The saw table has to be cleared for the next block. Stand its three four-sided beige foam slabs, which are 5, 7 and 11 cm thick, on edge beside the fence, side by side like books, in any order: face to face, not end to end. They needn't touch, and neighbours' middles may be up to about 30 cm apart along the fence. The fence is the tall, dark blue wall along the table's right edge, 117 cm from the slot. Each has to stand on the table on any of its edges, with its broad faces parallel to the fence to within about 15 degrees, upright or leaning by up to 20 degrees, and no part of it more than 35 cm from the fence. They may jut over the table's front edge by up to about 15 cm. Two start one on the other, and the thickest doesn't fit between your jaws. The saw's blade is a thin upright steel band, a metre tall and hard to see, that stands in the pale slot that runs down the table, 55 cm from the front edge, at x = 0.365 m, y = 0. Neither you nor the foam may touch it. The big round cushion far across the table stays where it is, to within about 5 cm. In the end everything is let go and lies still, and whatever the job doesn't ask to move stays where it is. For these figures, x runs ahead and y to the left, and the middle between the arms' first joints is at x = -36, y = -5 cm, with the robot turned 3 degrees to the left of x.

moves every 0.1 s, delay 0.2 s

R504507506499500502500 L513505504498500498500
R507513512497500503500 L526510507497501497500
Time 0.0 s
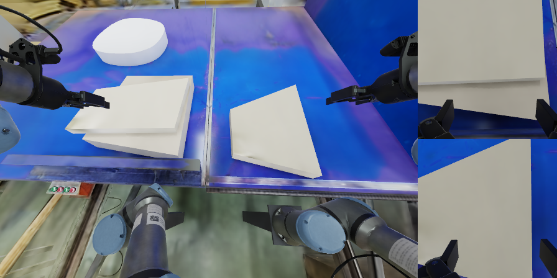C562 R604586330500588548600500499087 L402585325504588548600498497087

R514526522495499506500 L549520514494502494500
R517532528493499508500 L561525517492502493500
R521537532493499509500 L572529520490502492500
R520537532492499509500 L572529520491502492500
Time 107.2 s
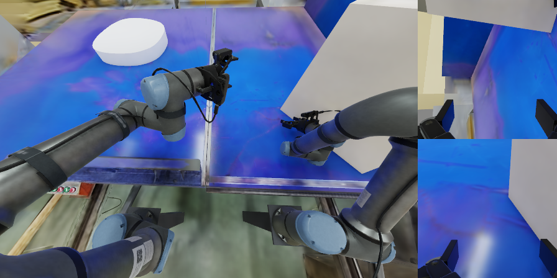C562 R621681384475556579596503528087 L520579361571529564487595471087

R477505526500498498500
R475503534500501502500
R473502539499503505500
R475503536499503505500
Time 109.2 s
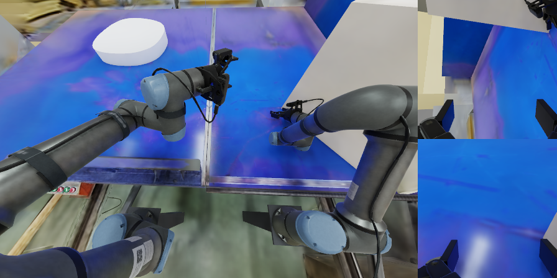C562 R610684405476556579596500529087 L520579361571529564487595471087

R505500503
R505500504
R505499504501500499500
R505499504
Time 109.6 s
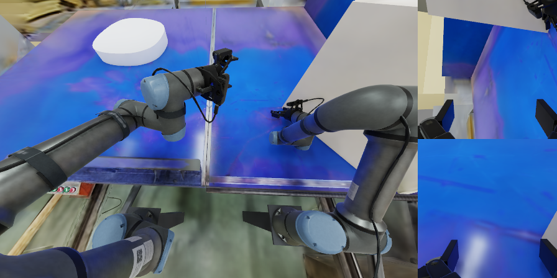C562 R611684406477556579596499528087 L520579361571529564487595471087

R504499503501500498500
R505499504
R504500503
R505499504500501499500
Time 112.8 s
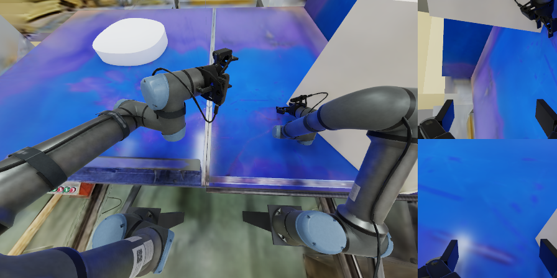C562 R622682414484556581595488527087 L520579361571529564487595471087

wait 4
R501500502
R501500502501500499500
R502500504
R502499504
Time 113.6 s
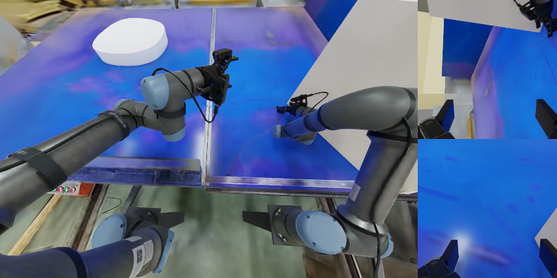C562 R623682415485556581596487526087 L520579361571529564487595471087

R503499505500501499500
R502499505
R502499505
R501499505500500499500
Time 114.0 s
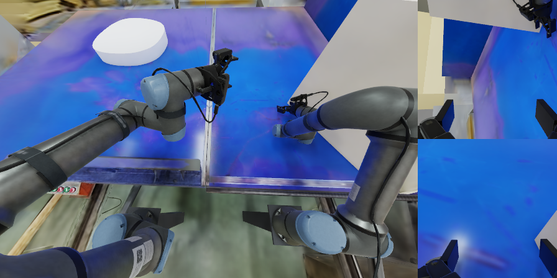C562 R624682416487556582596486526087 L520579361571529564487595471087

R502500505
R503499505
R503499505500501499500
R504499503
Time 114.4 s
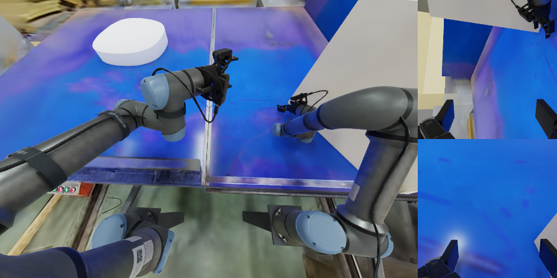C562 R625682418488556582595484525087 L520579361571529564487595471087

R504499503
R504499503
R504499503500500499500
R505499503
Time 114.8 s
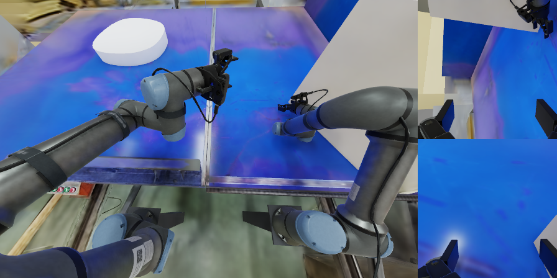C562 R627681419489556582596484524087 L520579361571529564487595471087

R505499503500501499500
R505498504
R504499503
R504499503500501499500
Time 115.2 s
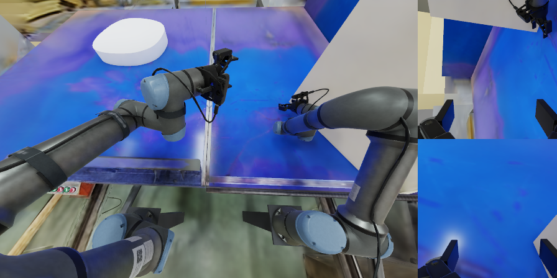C562 R628681420490557582596483524087 L520579361571529564487595471087

R504499503
R505499503
R504499503
R505499503501500499500
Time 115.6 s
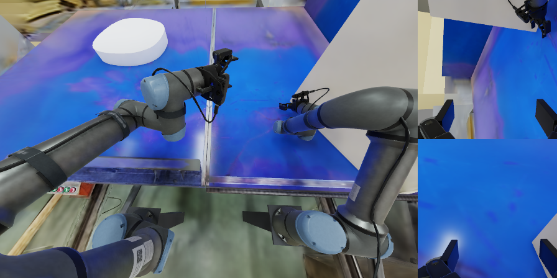C562 R630681421491557582596482523087 L520579361571529564487595471087

R505499503
R505499503500501499500
R505499503
R505499503500501499500
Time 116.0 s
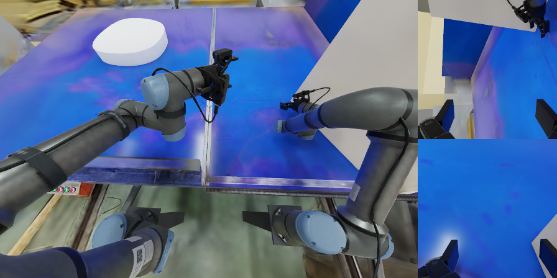C562 R631680422492556582596481523087 L520579361571529564487595471087

R505498503
R505499503
R505499503500501499500
R505499503
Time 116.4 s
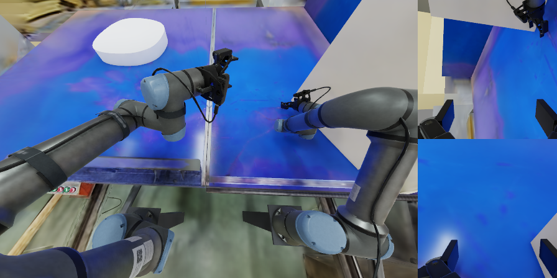C562 R633680423493556582596480522087 L520579361571529564487595471087

R505499502
R505499503
R505499503500500499500
R505499503
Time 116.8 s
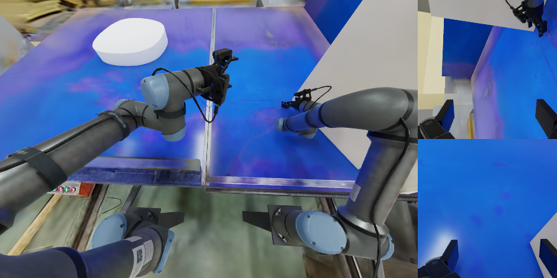C562 R635680424494556582596479521087 L520579361571529564487595471087

R505499503500501499500
R505499503
R505499503
R504499502500500499500
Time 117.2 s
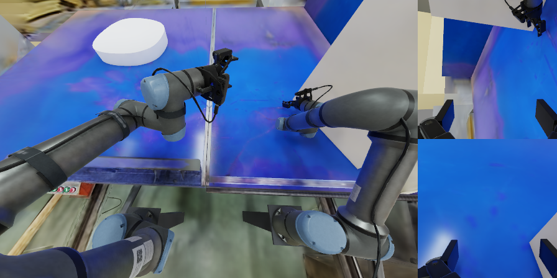C562 R636680425495556582595478520087 L520579361571529564487595471087

R505499502
R505499502500501498500
R505499503
R505499503
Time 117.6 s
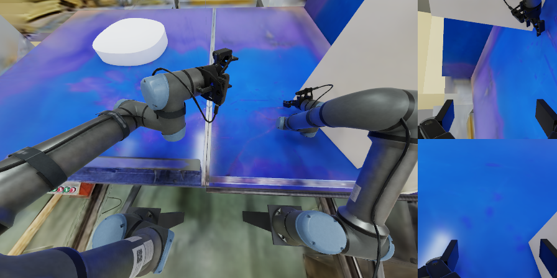C562 R638679426496556582595477520087 L520579361571529564487595471087

R505499503
R505499503
R504499503500501499500
R505499503
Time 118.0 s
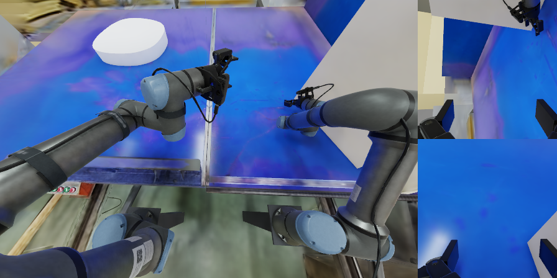C562 R640679427497556583595476519087 L520579361571529564487595471087

R505499502
R505499503
R505499502500501500500
R505499503
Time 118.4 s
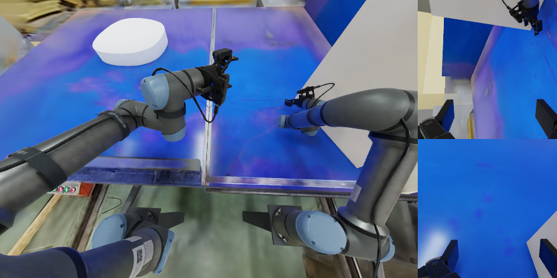C562 R641678428499556583595476518087 L520579361571529564487595471087

R505499502
R505499503500501499500
R505499502
R505499503
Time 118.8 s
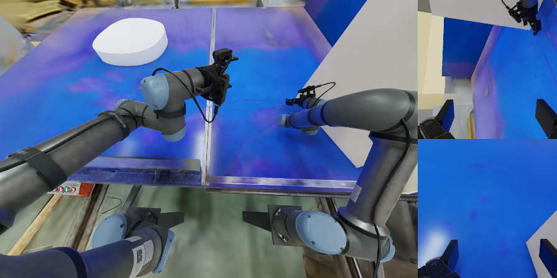C562 R643678429500556583595475517087 L520579361571529564487595471087

R504499503
R504499503500501500500
R504499502
R503499501
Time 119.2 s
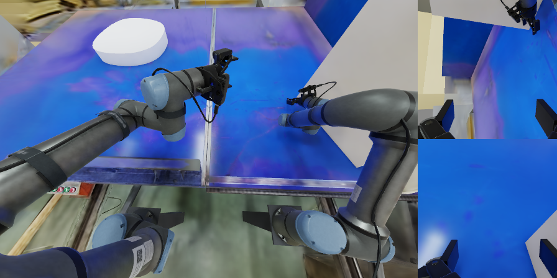C562 R645678430501556583595475517087 L520579361571529564487595471087

hold
hold
hold
hold
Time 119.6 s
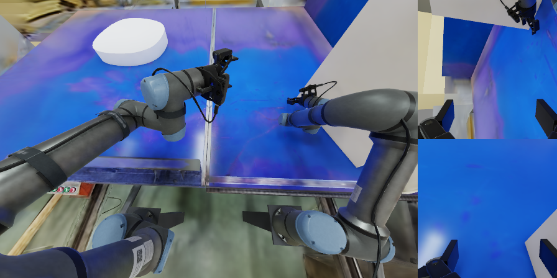C562 R646677430501556583595475516087 L520579361571529564487595471087

R500501496
R499502493
R502508480500506508500
R504511471501512515500
R508515464501516522500
R509514465502515522500
R509509477501510515500
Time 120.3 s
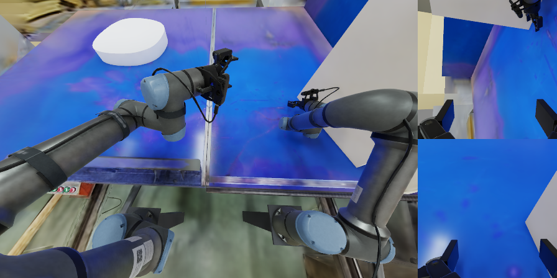C562 R647681423502557582599486507087 L520579361571529564487595471087

R507506488500505507500
R505501499
R505500500
R504499502
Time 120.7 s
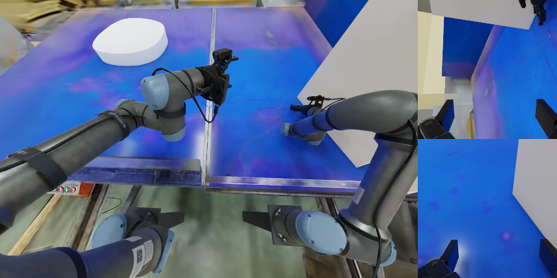C562 R650684415502557582600502495087 L520579361571529564487595471087

R505499502500500499500
R505500503
R505500503500500498500
R505500503
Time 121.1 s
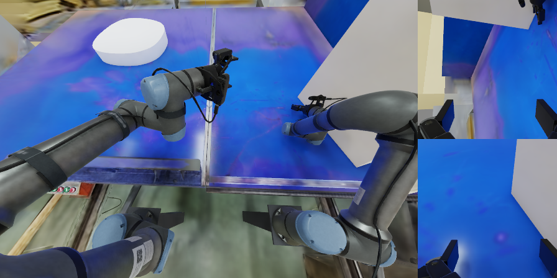C562 R652684416503557582600502495087 L520579361571529564487595471087

R505500503500501498500
R505500503
R505500503
R504500503500500499500
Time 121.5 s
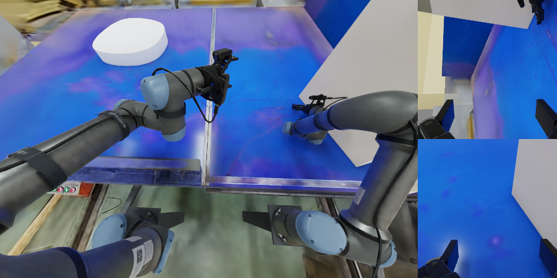C562 R654684417504556582600500495087 L520579361571529564487595471087

R505500503
R505500503500500498500
R505499503
R505500502500501498500
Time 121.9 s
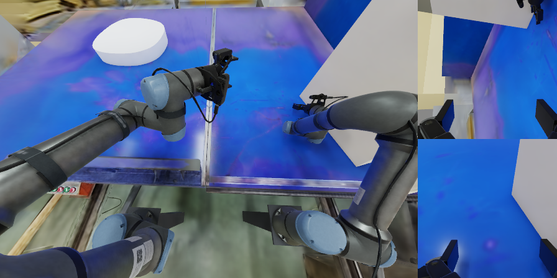C562 R656684418505556583600499494087 L520579361571529564487595471087

R505499502
R505500503500501498500
R505500503
R505500503
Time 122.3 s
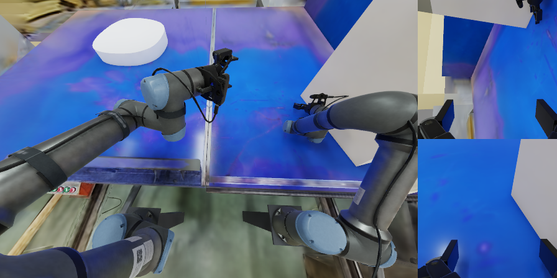C562 R657683419507556582600497494087 L520579361571529564487595471087

R505500502499500499500
R505500503
R505500503499501498500
R505498503
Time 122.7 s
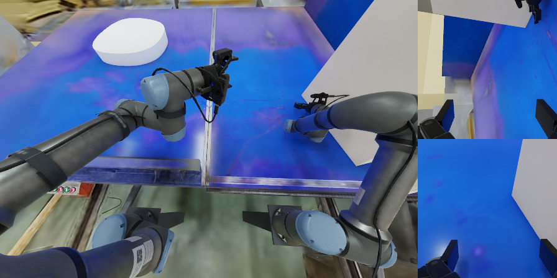C562 R659683420508556582600496493087 L520579361571529564487595471087

R505499502500500498500
R504499503
R505500503500500498500
R505500503
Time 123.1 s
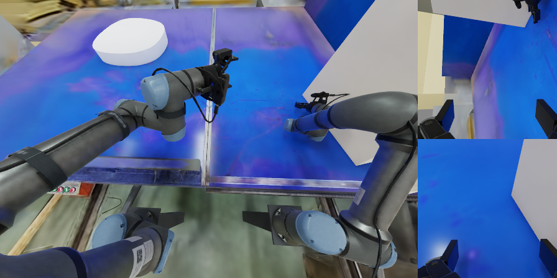C562 R661683420510557582600494493087 L520579361571529564487595471087

R505500502
R505500502500500499500
R505500502
R506500502500501498500
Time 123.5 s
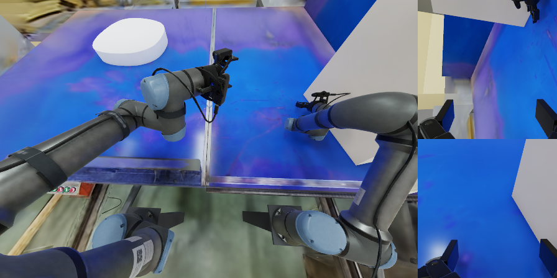C562 R663683421511556582599492493087 L520579361571529564487595471087

R505500502
R505500502
R505500503500500499500
R505500503499500498500
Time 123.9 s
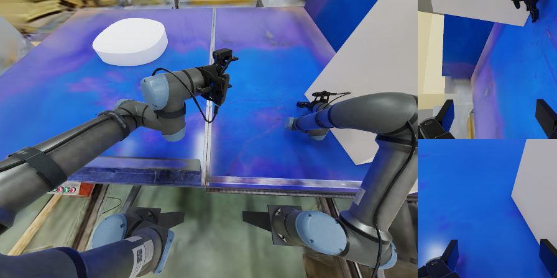C562 R665683422512556582599490492087 L520579361571529564487595471087

R505500502
R505500502
R505499502500501499500
R506499503
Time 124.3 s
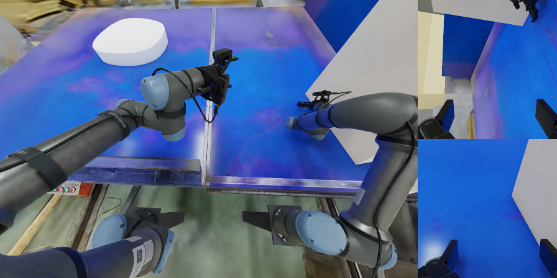C562 R666683423513557581599488492087 L520579361571529564487595471087

R505499502
R505499503500500499500
R505500502
R506500502500501498500
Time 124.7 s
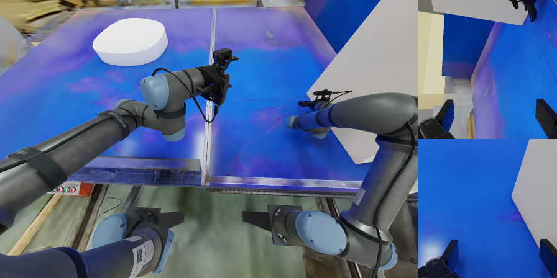C562 R668682424515556581599488491087 L520579361571529564487595471087

R505500502
R505500502
R505499502500500499500
R505500502499500498500
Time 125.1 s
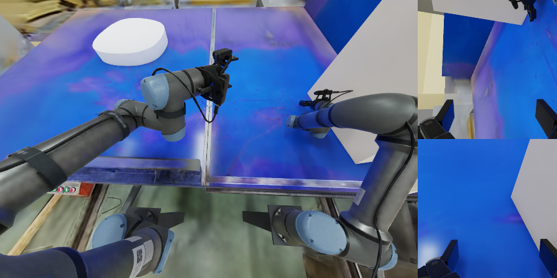C562 R670682424516556581598486490087 L520579361571529564487595471087

R506500502
R505500502
R505499502500501499500
R504500501
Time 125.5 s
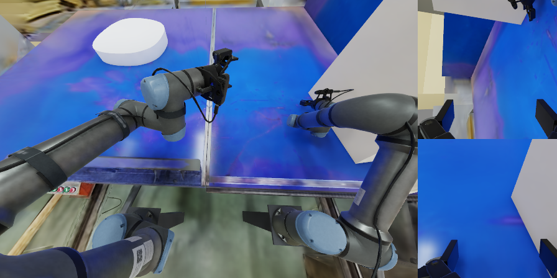C562 R672682425517557581598484490087 L520579361571529564487595471087

R503500501
hold
hold
hold
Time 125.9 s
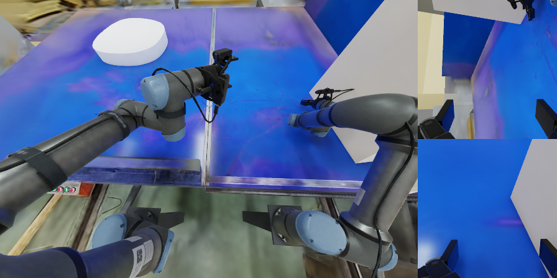C562 R674681426519556581598483489087 L520579361571529564487595471087

hold
R501500500
R502500500
R503499499
R504499498500500499500
R505499497
R506499496
R506499496500499499500
R506499496
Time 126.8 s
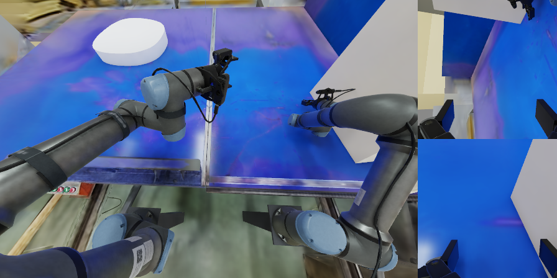C562 R675681425519556581598482490087 L520579361571529564487595471087

R506499496
R506498498
R507498499499501499500
R507498500
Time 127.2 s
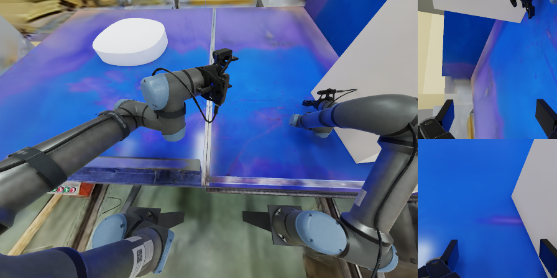C562 R676681424518556581598482491087 L520579361571529564487595471087

R506497501500502499500
R506496502
R506497502500501499500
R505498502
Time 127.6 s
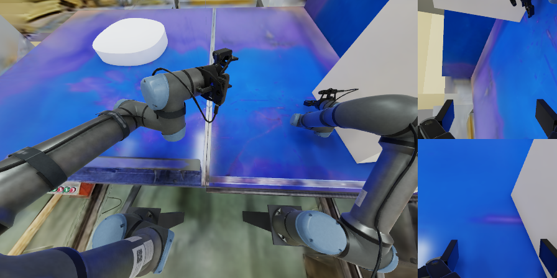C562 R679681424520557580598481489087 L520579361571529564487595471087

R505499502500501499500
R506498501
R506499501500501499500
R505499501
